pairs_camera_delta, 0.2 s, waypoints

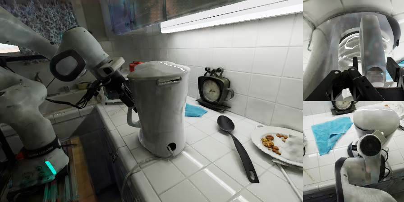R -61 24 612, 57 72 39, -18 -36 92, 51. Camera 403, -10 -92 -37

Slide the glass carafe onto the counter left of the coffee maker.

position x=+7 y=-4 z=-3 rotation rx=-0.3 ry=-0.2 rz=-0.6 grip=-41
